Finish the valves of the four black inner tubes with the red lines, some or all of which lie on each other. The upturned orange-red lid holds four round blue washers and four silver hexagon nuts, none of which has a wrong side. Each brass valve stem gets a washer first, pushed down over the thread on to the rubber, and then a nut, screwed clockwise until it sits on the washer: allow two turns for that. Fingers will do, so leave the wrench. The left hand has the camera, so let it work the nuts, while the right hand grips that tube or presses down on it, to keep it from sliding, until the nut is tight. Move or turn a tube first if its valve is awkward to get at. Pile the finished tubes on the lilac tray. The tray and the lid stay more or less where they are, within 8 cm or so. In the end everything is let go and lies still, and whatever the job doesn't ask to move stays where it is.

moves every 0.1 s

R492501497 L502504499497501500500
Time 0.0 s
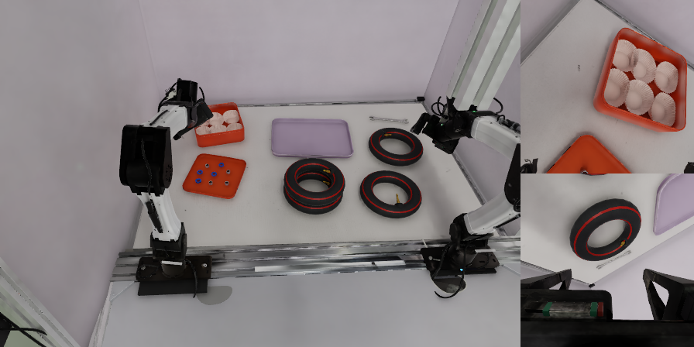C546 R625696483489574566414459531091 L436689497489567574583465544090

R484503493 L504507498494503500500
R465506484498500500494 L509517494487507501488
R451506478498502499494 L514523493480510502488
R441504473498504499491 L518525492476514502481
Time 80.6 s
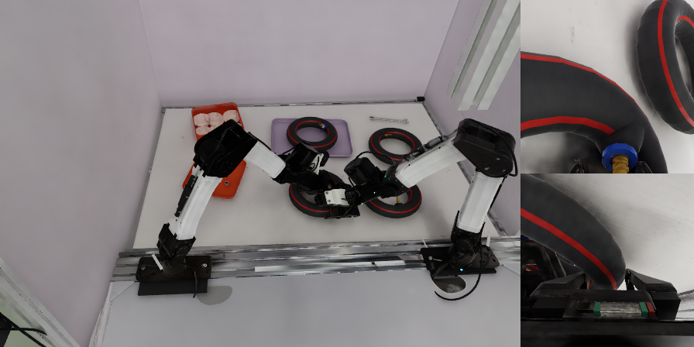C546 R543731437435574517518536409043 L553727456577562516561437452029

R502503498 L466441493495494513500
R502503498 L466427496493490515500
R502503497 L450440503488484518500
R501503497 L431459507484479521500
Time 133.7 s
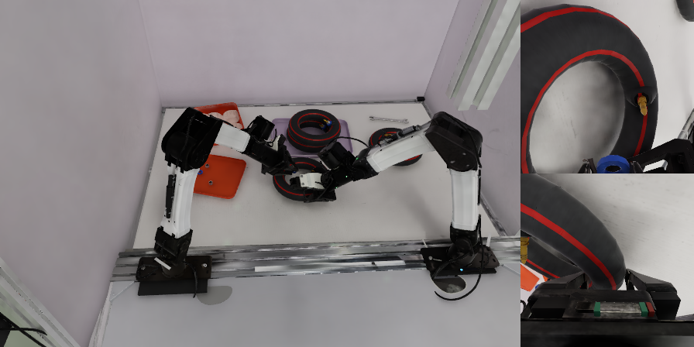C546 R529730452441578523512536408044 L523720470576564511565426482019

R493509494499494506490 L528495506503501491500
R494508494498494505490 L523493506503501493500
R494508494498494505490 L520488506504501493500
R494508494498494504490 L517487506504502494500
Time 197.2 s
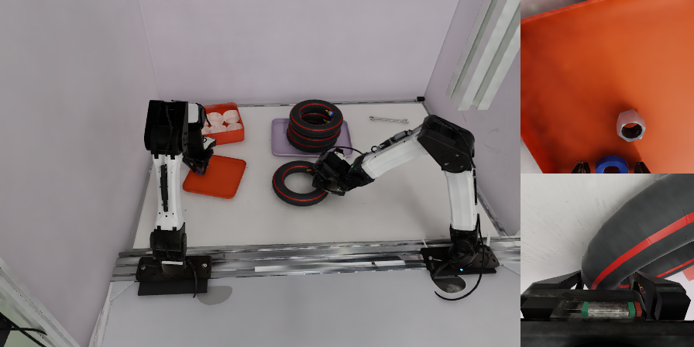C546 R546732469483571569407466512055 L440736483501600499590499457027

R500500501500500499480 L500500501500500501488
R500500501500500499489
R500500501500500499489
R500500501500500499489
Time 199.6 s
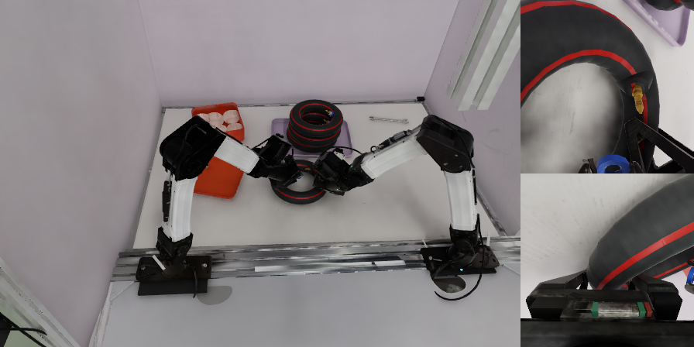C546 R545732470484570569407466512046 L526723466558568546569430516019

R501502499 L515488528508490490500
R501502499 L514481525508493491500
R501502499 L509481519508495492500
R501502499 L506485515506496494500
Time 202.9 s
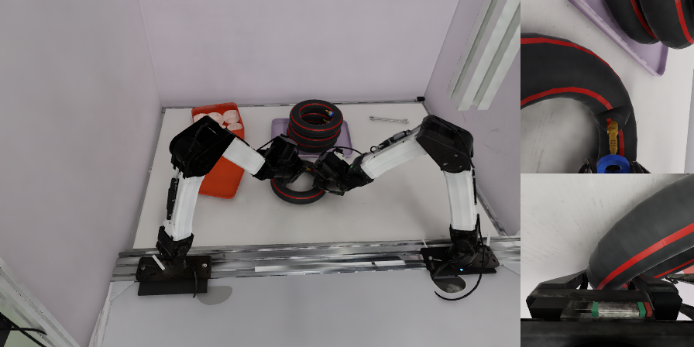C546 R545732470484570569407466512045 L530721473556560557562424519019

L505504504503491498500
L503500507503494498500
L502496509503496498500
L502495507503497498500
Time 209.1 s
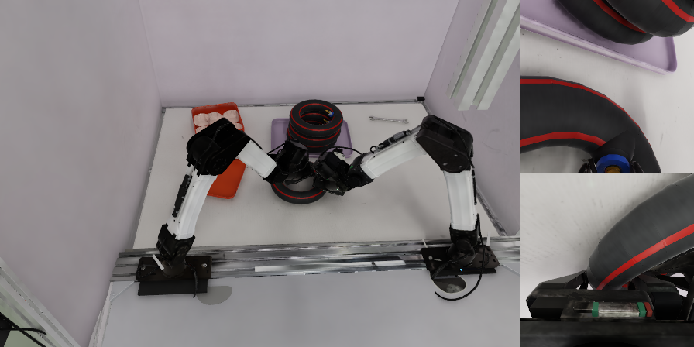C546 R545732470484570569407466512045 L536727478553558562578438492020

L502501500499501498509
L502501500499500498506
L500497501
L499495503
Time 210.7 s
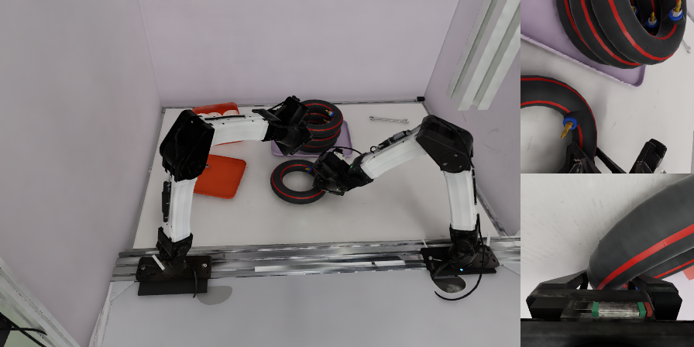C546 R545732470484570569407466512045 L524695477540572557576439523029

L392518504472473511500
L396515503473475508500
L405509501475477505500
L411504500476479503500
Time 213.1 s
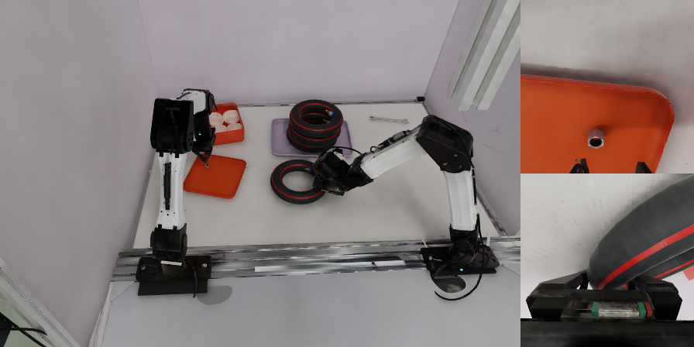C546 R545732470484570569407466512045 L446728493500600503512497599029

L501505488495500501500
L500503493497500500500
L500500498
hold
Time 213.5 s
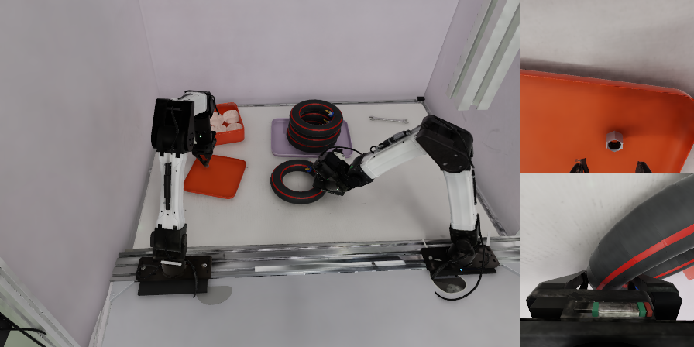C546 R545732470484570569407466512045 L446729491500600499512501599029

hold
L500499502
L500499502
L500499502
L500499502
L500499502
L499499502
L499499502
L500499502
L500499502
L500499502
L500499502
L500499502
L501504502501503500500
L500509503501504500500
L500512502501506500500
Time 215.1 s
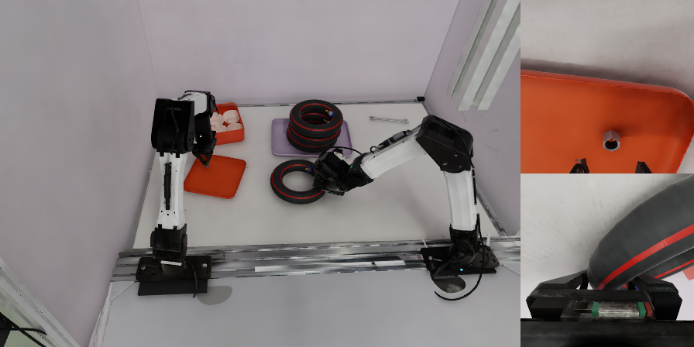C546 R545732470484570569407466512045 L447729491500600500513500599029

L499515500500506501500
L500515497498506501500
L499514497498505501500
L499514497499504500500
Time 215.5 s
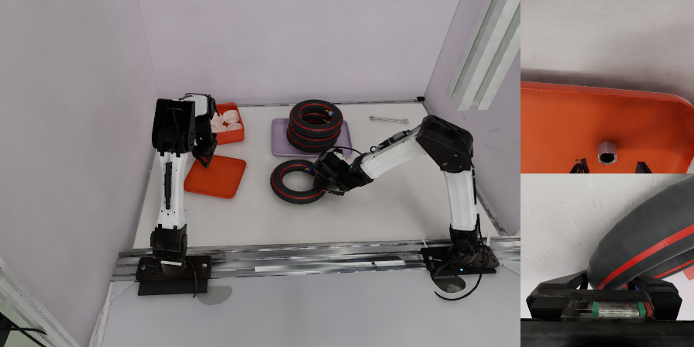C546 R545732470484570569407466512045 L447732492500600500516500599029

L499514497499503500500
L499512496
L499509497
L499507497
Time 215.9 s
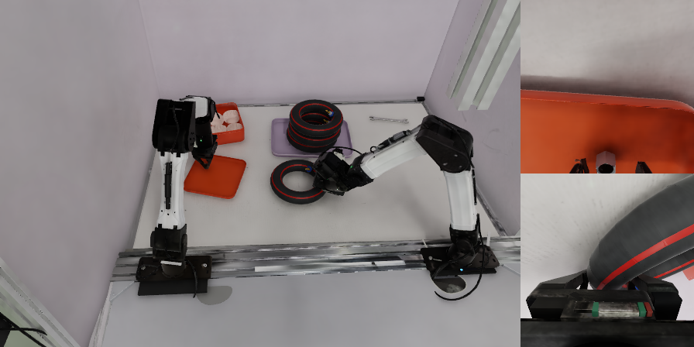C546 R545732470484570569407466512045 L447734492500600501517499599029

L499506496
L500506495
L500506495
L500505495
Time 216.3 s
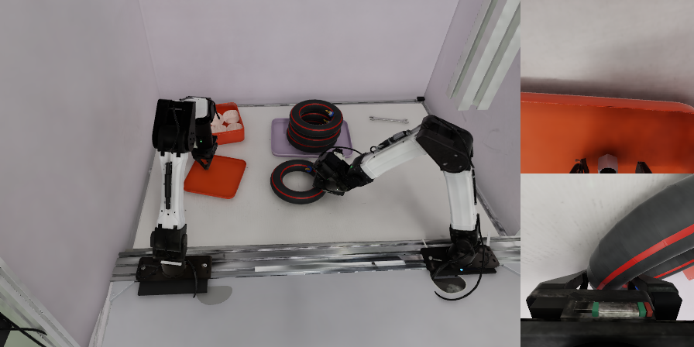C546 R545732470484570569407466512045 L447735492500600500518500598029

L499504497
hold
hold
hold
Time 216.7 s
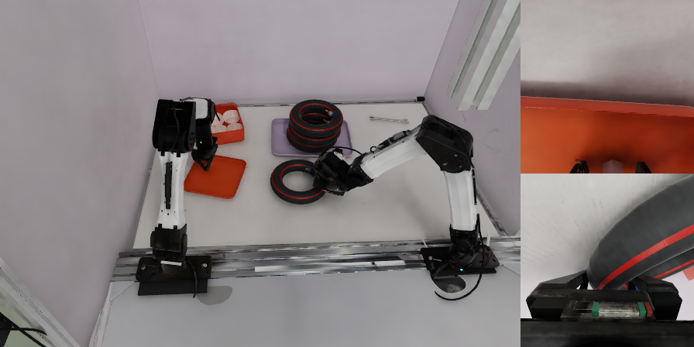C546 R545732470484570569407466512045 L446735491500600499519501598029

hold
L500499500500500500478
L500499500500500500478
L500499500500500500487
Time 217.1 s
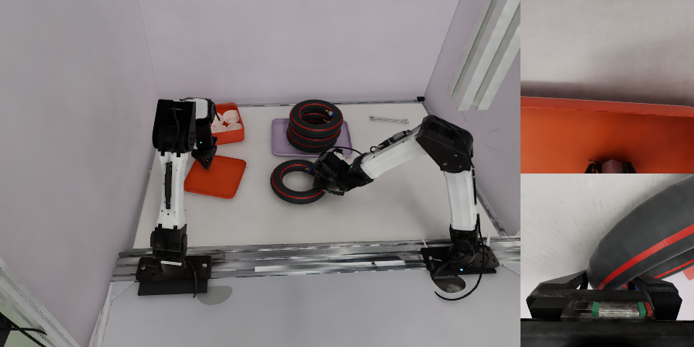C546 R545732470484570569407466512045 L446735491500600499519501598012

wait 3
L500494500
L500489500
L509473497504502498490
L519456495508504496490
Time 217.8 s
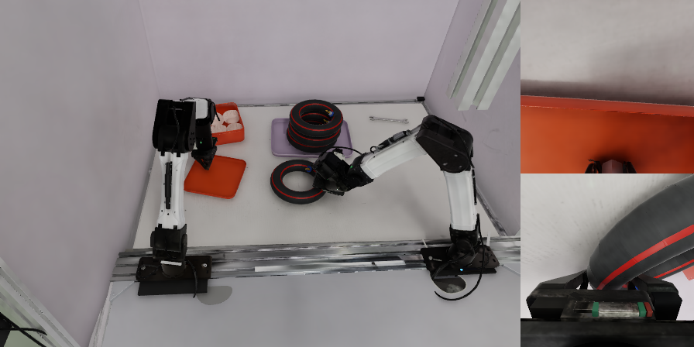C546 R545732470484570569407466512045 L446735490500600498519502598012

L539447491517507493490
L558441485523511489490
L573452482528512487490
L579464487530511484490
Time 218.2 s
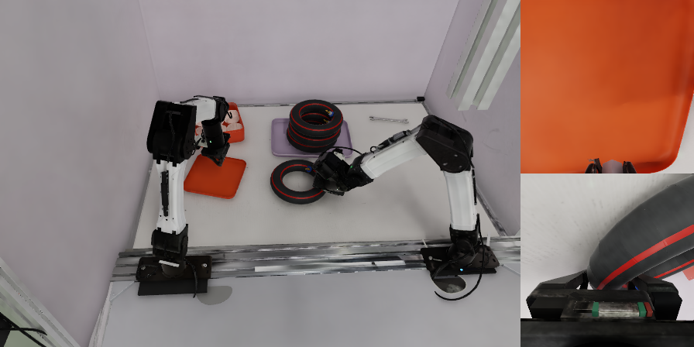C546 R545732470484570569407466512045 L462722482508599513532485594012

L580477491531509483490
L581482495531508482490
L583479498532508481490
L585473501534508480490
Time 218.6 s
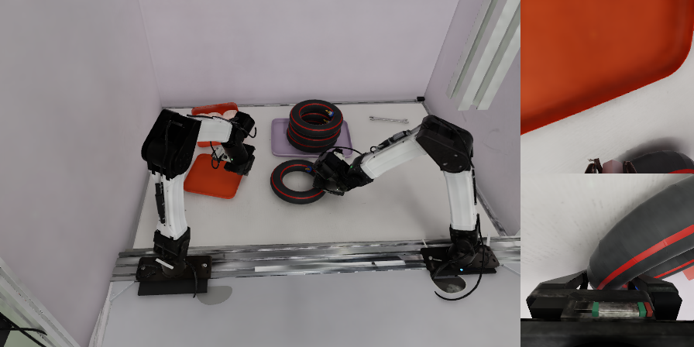C546 R545732470484570569407466512045 L486724472524592530542462582012

L585469502535507479490
L583467502535506479490
L582465502535505478490
L582463503534505478490
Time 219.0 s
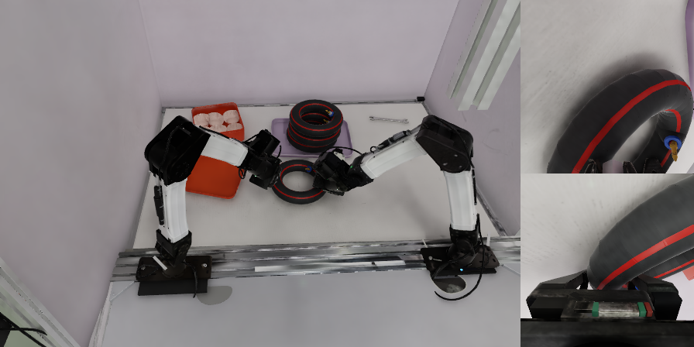C546 R545732470484570569407466512045 L510723465541578547546438563012

L570470513529502480490
L557481521523500483490
L537488527515497487490
L526486530512496489490
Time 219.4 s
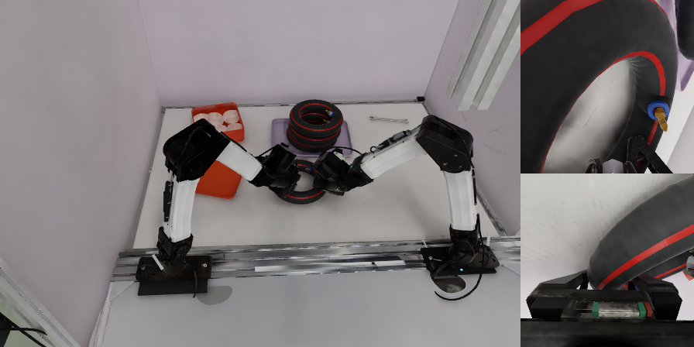C546 R545732470484570569407466512045 L524726464550567554544426551011

L522477527510496490490
L521470526510497489490
L517469522509497490490
L513472518508497491490
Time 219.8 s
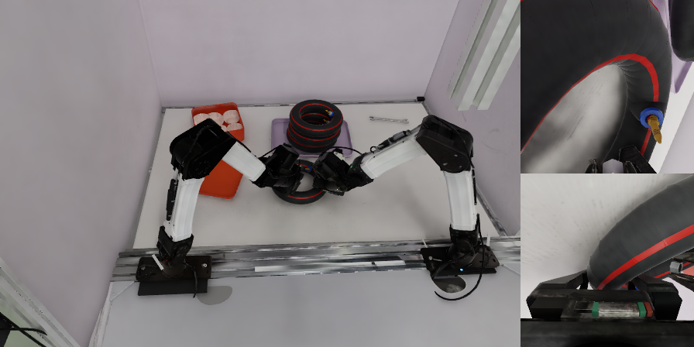C546 R545732470484570569407466512045 L527726467551565556542424549011

L511475516507497492490
L511475516507497493490
L510476516507497493490
L510476516507497493490
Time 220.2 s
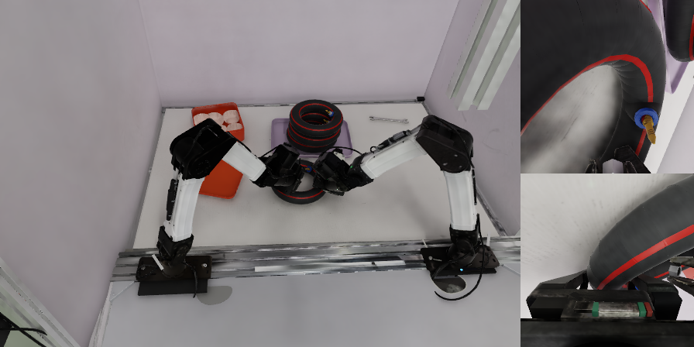C546 R545732470484570569407466512045 L528724468552563558540422548011

L509478514506497493490
L506484510504498495490
L502492505502499497490
L499498502
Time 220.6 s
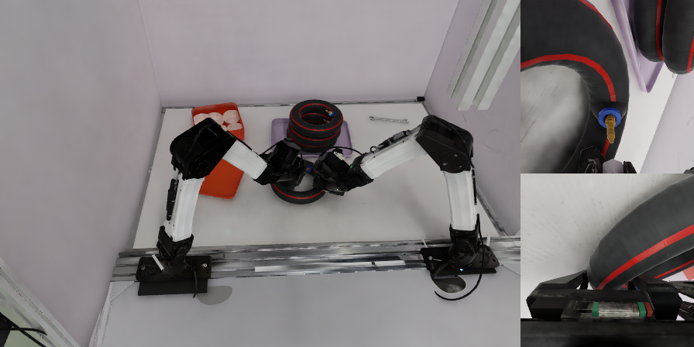C546 R545732470484570569407466512045 L530720471554557562536418545011

hold
L499502499
L499502498
L499502498
L499502498
L499502498
L499502498
L499502498
L499502498
L499502498
L499502498
L499502498
L499502498
L499502498
L499502498
L500504501
R501501500 L501505503
R500502500 L502507506499500501490
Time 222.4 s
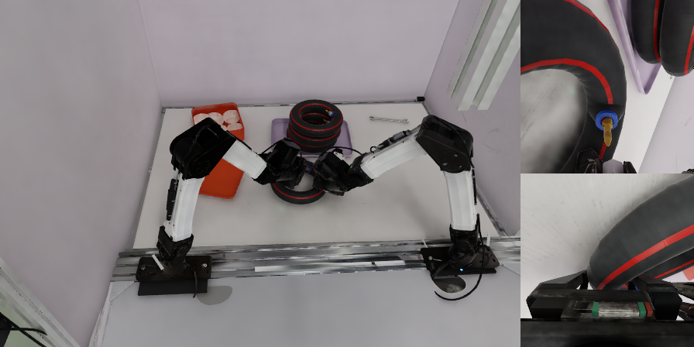C546 R545732470483570569407466512045 L530719472554557562535418545011

R501502500 L502507506
R501502500 L504507506
R501502500 L507504507
R501502500 L508500507
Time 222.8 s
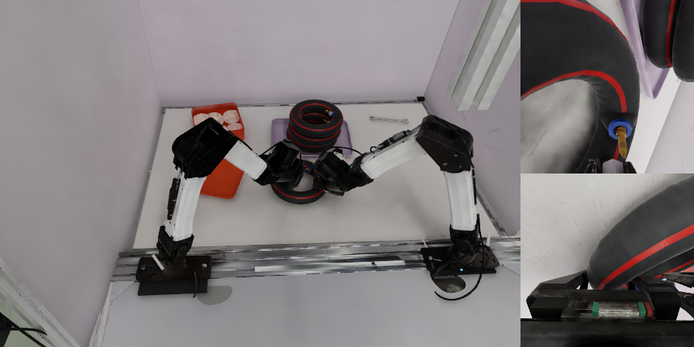C546 R545732470483570569407466512045 L529723472553559561536419547011

R501502500 L508497507
R501502499 L507494506
R501502500 L507493506
R501502499 L507493506
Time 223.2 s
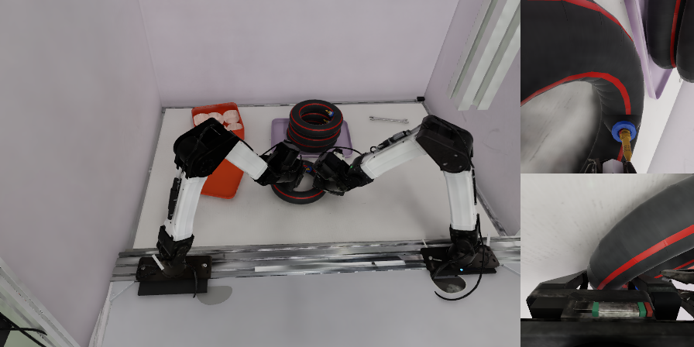C546 R545732470483570569407466512045 L529723472553559561536420547012

R501502500 L507493506
R501502500 L506494505
R501502500 L503498503
R501502500
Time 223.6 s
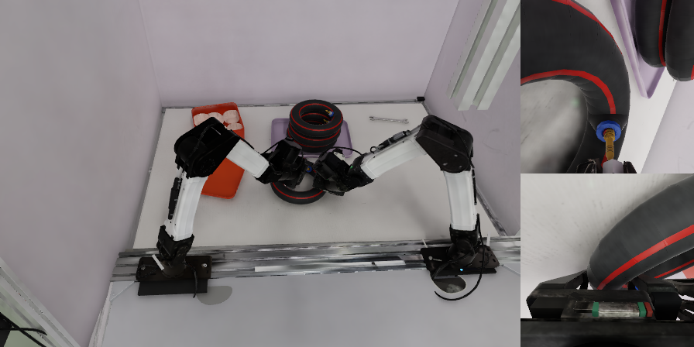C546 R545732470483570569407466512045 L531721474554558562535418546012

R501502500
R501502500
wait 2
R501502500 L501500501
R501502500 L501501502
R501502500 L503502503
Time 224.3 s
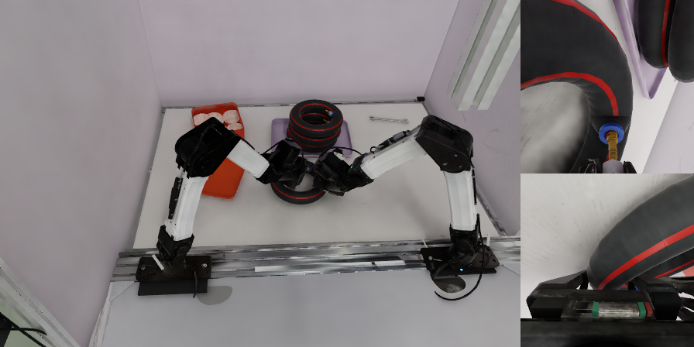C546 R545732470483570569407466512045 L531722474554558561535419546012

R501502500 L503503504
R501502499 L503502503
R501502499 L502500502
L501499501
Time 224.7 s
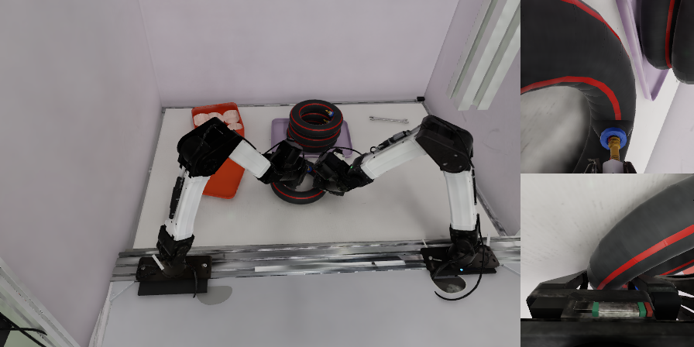C546 R545732470483570569407466512045 L532723475553558561536419546012

L500498501
L500498501
L500498501
hold
hold
hold
R501502500
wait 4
L502502502
L504503504
L506505505
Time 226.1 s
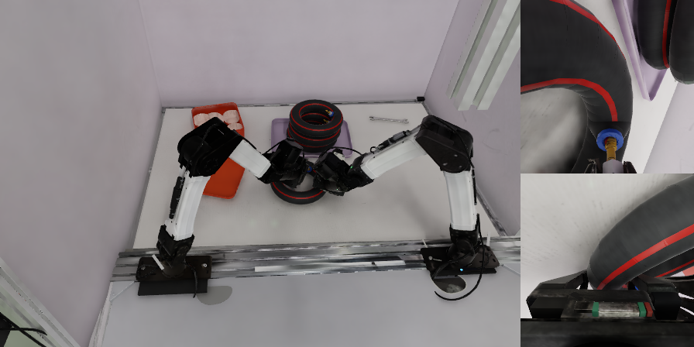C546 R545732470483570569407466512045 L533723475554558561535418546012

L506506507
L505506507
L506505506
L504504504513513515490
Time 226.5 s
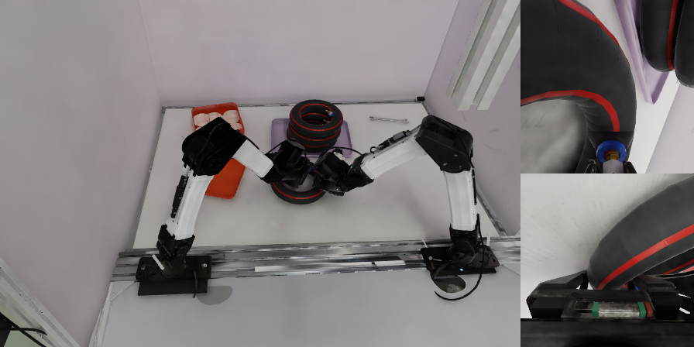C546 R545732470483570569407466512045 L534725477554558561537418545012

L502502503526527531490
L501501502537539544490
L501501502543545551490
L501501502546548554490
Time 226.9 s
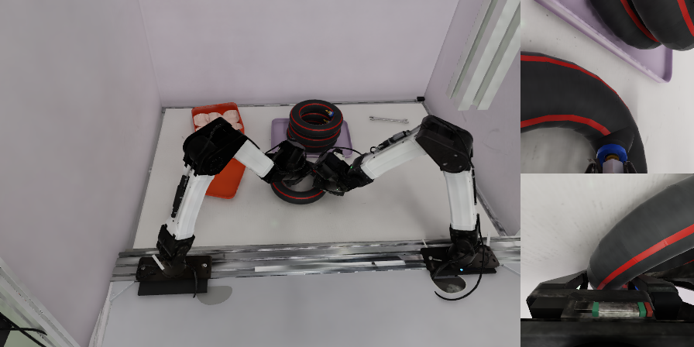C546 R545732470483570569407466512045 L534725477554558561568427510012

L501501502548550556490
L500501502548550556490
L500501502549551557490
L500501502549551557490
